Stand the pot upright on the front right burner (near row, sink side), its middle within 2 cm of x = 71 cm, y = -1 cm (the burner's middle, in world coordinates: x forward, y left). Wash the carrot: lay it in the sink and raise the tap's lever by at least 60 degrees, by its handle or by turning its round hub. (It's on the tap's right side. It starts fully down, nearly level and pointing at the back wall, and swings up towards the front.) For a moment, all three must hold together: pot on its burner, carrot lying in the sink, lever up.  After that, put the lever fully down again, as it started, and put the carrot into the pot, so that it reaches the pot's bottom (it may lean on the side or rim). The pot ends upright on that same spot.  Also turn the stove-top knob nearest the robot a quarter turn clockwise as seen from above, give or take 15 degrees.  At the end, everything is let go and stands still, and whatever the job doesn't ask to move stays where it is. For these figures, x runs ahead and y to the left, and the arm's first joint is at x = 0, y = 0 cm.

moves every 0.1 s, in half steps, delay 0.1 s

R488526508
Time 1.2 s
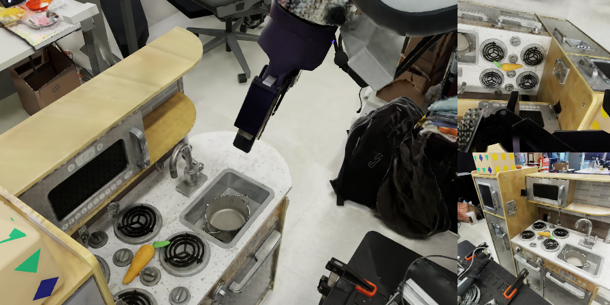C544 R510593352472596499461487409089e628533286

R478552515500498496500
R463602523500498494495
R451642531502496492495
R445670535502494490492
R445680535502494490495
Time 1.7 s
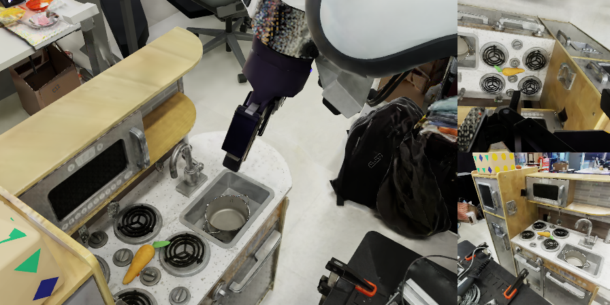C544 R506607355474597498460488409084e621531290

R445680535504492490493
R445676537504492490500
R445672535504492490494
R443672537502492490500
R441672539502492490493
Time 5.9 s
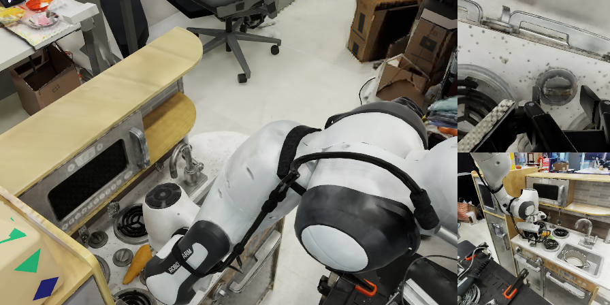C544 R474740377502600500467501406048e541592333

R494522504
R494514504
R494508504
R492504506502500506474
R492504506502500506474
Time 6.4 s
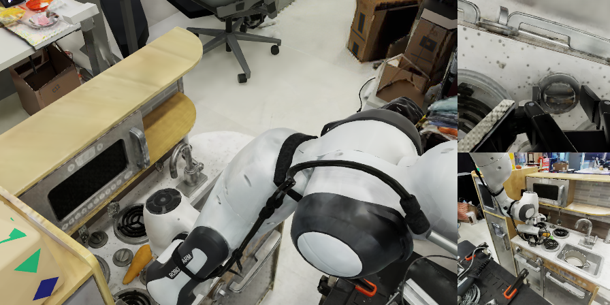C544 R474743376502600500467501406047e541595333

R492504504502500504476
R496504504500500504486
R498504506500500504489
R498504506500500504489
R498504506500500504489
R498504506
R498504506
R498504506
R498504506
R498504506
R498504506
R498504506
R498504506
R498504506
R498504506
R498504506
R498504506
R498504506
R498504506
R498504506
R498504506
R498504506
R498504506500524504490
R498504506500548502490
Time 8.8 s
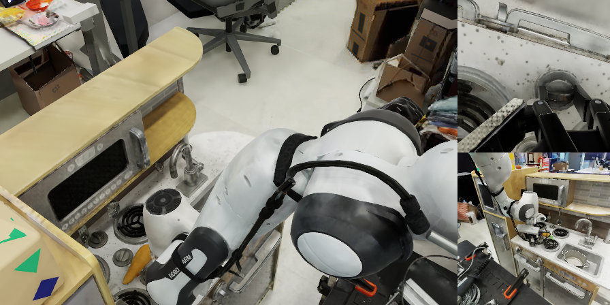C544 R473743376501600500466501406034e540595332

R498504506500588502490
R498504506502616502490
R500504506502636502490
R500504506502646500490
R500504508502648500490
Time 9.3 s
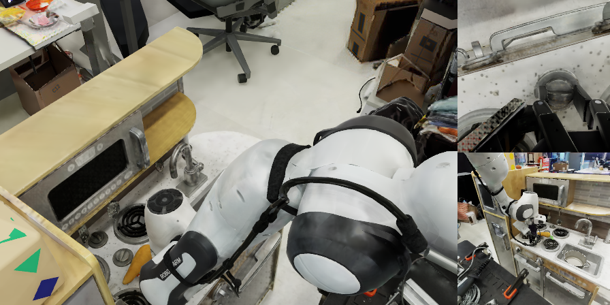C544 R473743376500600499418500443034e538595328

R502504508502648500490
R502504508500628498490
R504504508498608498490
R504504508498570498490
R504504508498540498490
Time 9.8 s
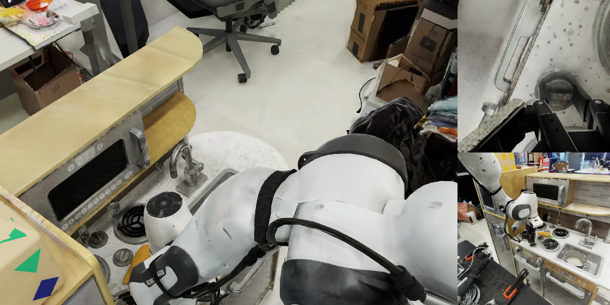C544 R472743376500600501403500522034e534597320

R506504508498518498515
R506504506498510498515
R506504506498506500515
R504504502496504500507
R502502494
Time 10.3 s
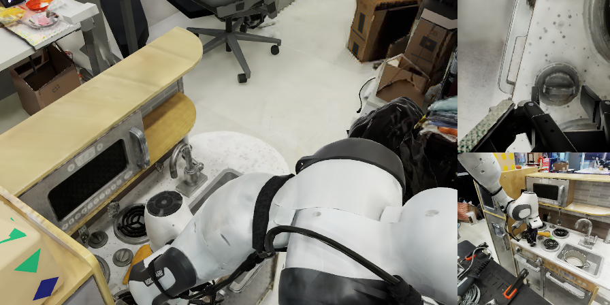C544 R473744378500600502406499534049e534598319

R498500492
R498498492
R500498494
hold
hold
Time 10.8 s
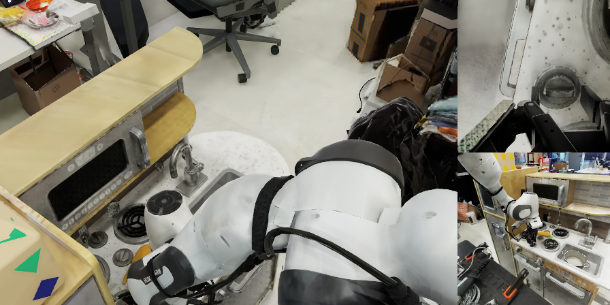C544 R472744377500600500406500535049e534598319

hold
hold
hold
hold
hold
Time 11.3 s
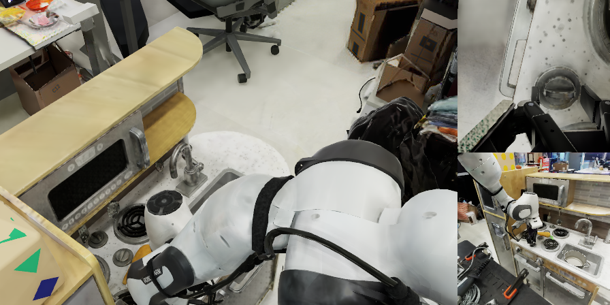C544 R472744377500600500406500534049e534598319

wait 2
R502480502
R498460502
R482434518506502502500
R465410527512504506500
R439408551522506510505
R416418568528510515505
R404438580534512519508
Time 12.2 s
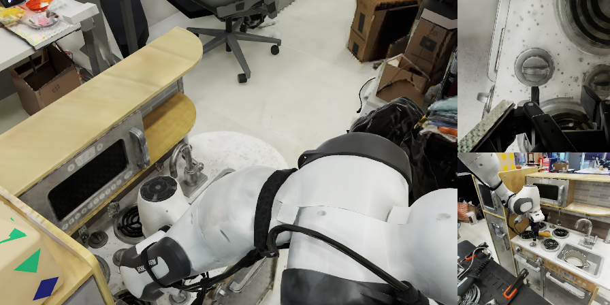C544 R466734384496600506406494535052e534595317

R398456588536512521500
R414480574532510517500
R431496560528508511500
R453508541520504506500
R467510527516502504500
